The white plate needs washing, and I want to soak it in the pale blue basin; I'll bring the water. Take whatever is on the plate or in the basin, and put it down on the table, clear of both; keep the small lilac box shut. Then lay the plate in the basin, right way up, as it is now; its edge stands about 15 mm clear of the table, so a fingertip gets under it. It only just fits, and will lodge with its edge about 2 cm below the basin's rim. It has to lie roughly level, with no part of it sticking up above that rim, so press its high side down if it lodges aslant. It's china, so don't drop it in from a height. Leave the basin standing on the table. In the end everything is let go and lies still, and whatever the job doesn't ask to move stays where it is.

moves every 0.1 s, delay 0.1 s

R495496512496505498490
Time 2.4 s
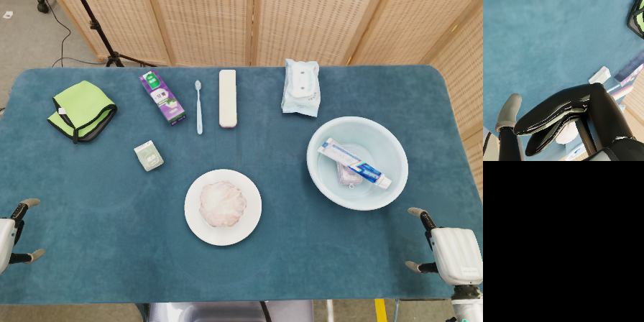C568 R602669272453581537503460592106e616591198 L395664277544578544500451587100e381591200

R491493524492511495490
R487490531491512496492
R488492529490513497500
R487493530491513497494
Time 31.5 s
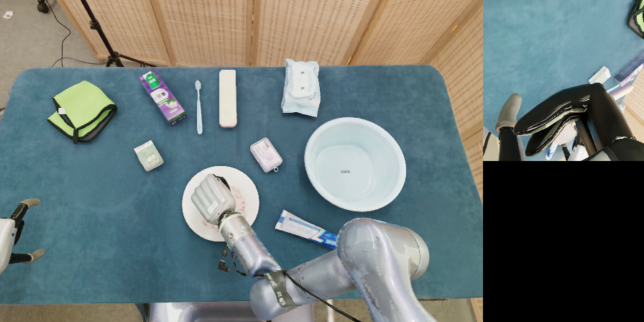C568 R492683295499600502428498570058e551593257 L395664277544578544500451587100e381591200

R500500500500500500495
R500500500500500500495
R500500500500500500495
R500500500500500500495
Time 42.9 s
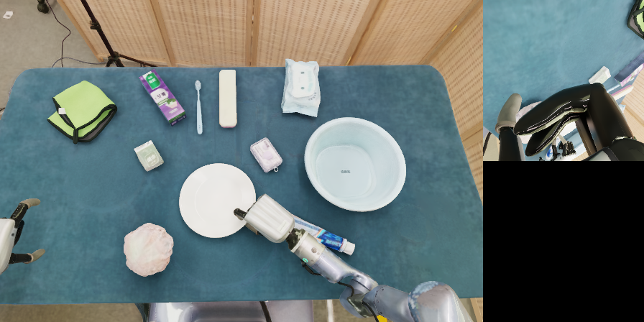C568 R508692286436577494434449555009e584626233 L395664277544578544500451587100e381591200

R499489501503500502496
R499476502506500506496
R498465503508500510496
R497461503508500510500
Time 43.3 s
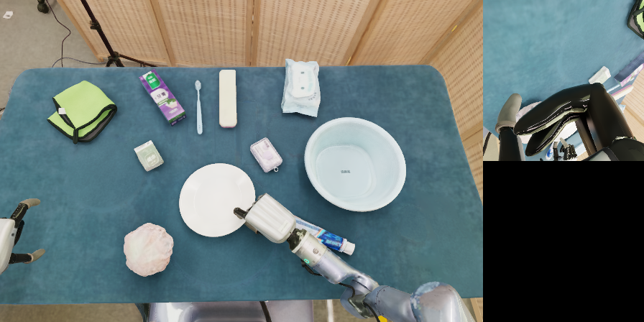C568 R508687286433574498436443552007e585625232 L395664277544578544500451587100e381591200

R496457504509500511500
R495452505510500512500
R496450505508500510500
R496448504507500509499
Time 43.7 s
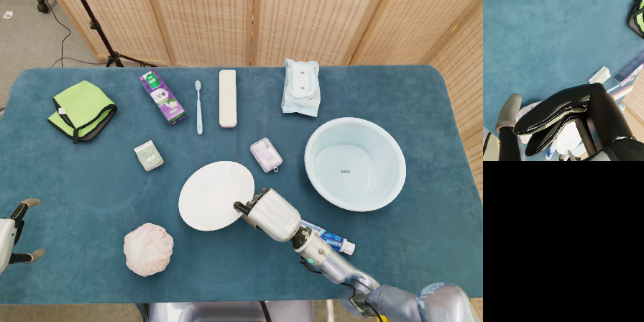C568 R506671287423564505445430545005e587624232 L395664277544578544500451587100e381591200

R498467504505500506499
R500486502502500503499
R500495501
R500495501
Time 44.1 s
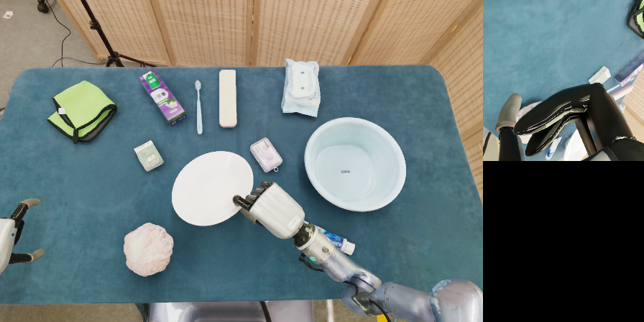C568 R505661288420560507448425542005e589621234 L395664277544578544500451587100e381591200

R500495501
R500495501
R500496501
R500497500
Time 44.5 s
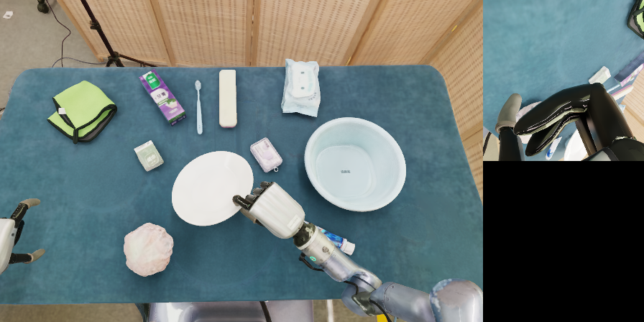C568 R505661288420559508449425542005e589621234 L395664277544578544500451587100e381591200

hold
hold
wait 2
R514498502500504500499
R528497504500508500499
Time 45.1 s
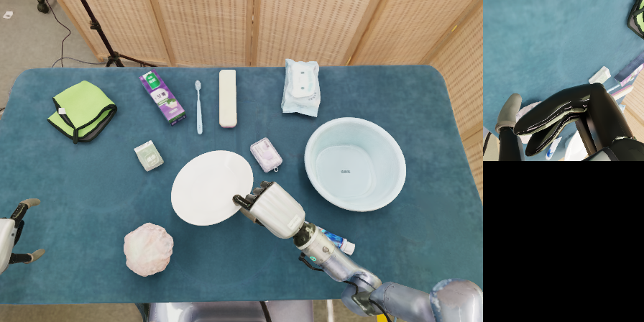C568 R506660288419559509449425542005e590620233 L395664277544578544500451587100e381591200

R536497505500509500499
R535498504500508500499
R535498503499509500499
R535498503499509500499
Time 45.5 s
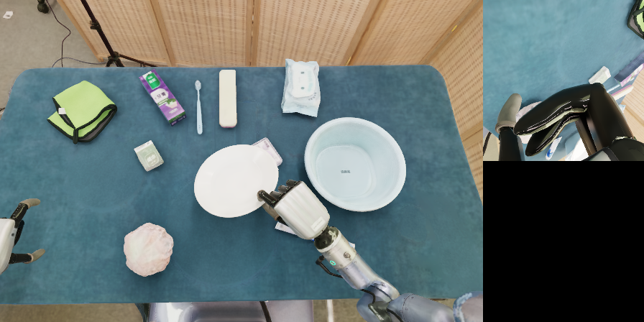C568 R519659290421559519455424548005e596618228 L395664277544578544500451587100e381591200

R534497503499508500499
R534497503500508499499
R534497503500509499499
R535498503499509500499
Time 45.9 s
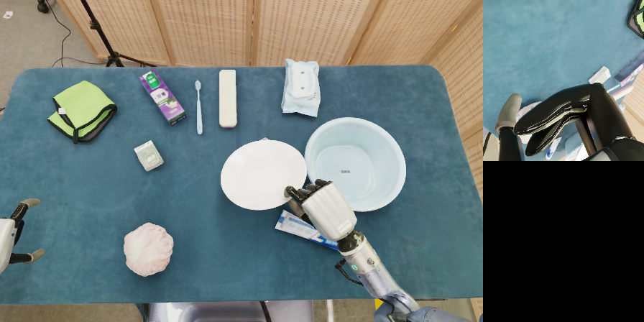C568 R534657292424559528461425553005e601616223 L395664277544578544500451587100e381591200

R535497503499509500499
R535497504500509500499
R534497504500508500499
R534497504500508500499
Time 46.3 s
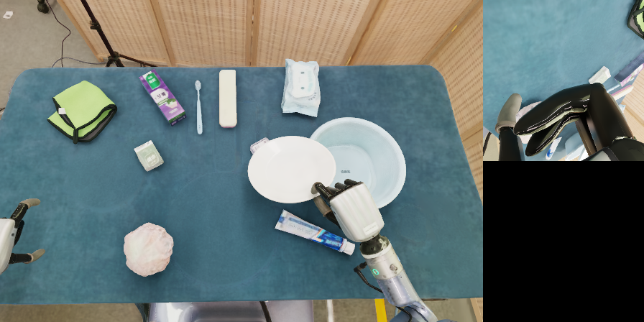C568 R548656293428559537468425558005e605613218 L395664277544578544500451587100e381591200

R535496504500509500499
R535497504500509500499
R535497504499509500499
R535497504499509500499
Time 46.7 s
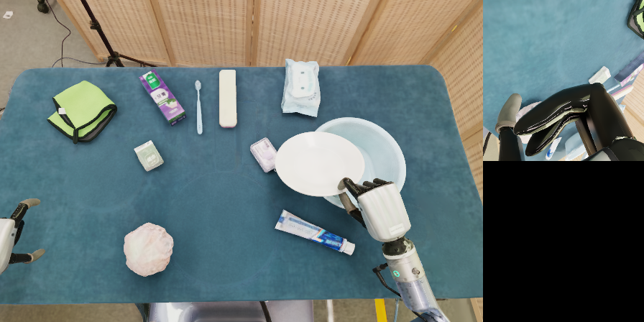C568 R562654295433559545475425561005e608611214 L395664277544578544500451587100e381591200

R535497504500509500499
R535498503500509499499
R535499504500509499499
R535501504500508500499
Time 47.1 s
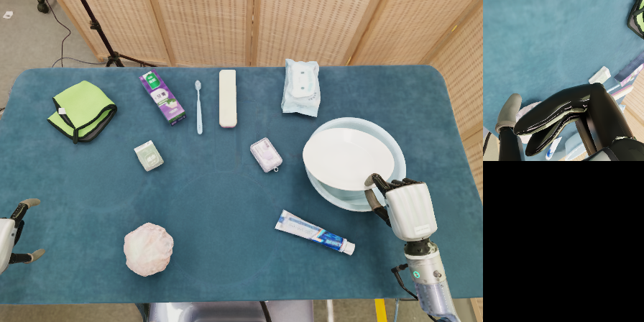C568 R576653296440560553483425564005e610610211 L395664277544578544500451587100e381591200

R523514502498506500499
R512526501497503499499
R502534500494500499499
R500536500492500498499
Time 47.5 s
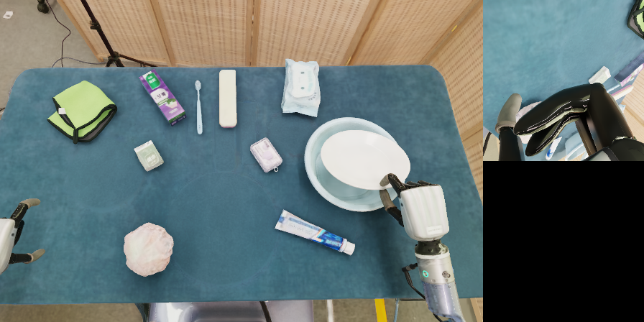C568 R585659297444561556487427567005e609613209 L395664277544578544500451587100e381591200

R498528500494500499499
R499520499
R499516499
R499515500
